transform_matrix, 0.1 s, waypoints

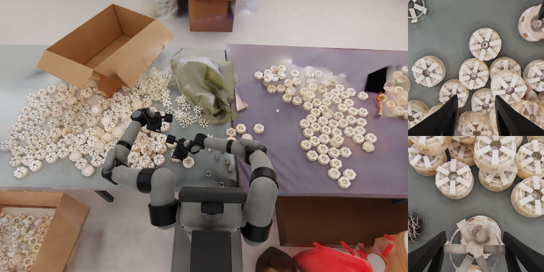R 406 195 77, 10 60 -79, 97 -24 -6, 59. L 521 290 142, 3 -22 -97, -100 -1 -3, 39. Camera -188 19 1233, 52 1 -85, 3 -100 0
right matrix: 0.229 0.969 0.096 0.406 0.764 -0.240 0.599 0.195 0.604 -0.064 -0.795 0.077; gripper: 0.059
left matrix: 0.009 -1.000 0.028 0.521 -0.974 -0.015 -0.224 0.290 0.225 -0.026 -0.974 0.142; gripper: 0.039

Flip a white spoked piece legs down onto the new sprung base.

right matrix: 0.204 0.972 0.121 0.406 0.792 -0.236 0.563 0.195 0.576 -0.020 -0.817 0.063; gripper: 0.053
left matrix: -0.017 -1.000 0.007 0.527 -0.990 0.016 -0.142 0.298 0.142 -0.009 -0.990 0.138
